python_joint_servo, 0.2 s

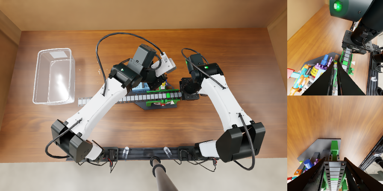R joints 10 91 75 -72 -9 97, 270 -170 144, -2 16 -99, -100 -7 0, 44. L joints -36 96 90 -45 23 20, 313 -69 256, 23 -67 -70, -92 -39 8, 9. Camera 29 18 894, 30 0 -95, -1 -100 -1
right.servo_j([0.170, 1.584, 1.300, -1.262, -0.152, 1.693])
right.gripper.move(0.044)
left.servo_j([-0.626, 1.672, 1.575, -0.777, 0.403, 0.357])
left.gripper.move(0.009)

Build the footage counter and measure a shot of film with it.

right.servo_j([0.166, 1.594, 1.314, -1.270, -0.152, 1.688])
right.gripper.move(0.000)
left.servo_j([-0.679, 1.627, 1.546, -0.796, 0.316, 0.556])
left.gripper.move(0.006)
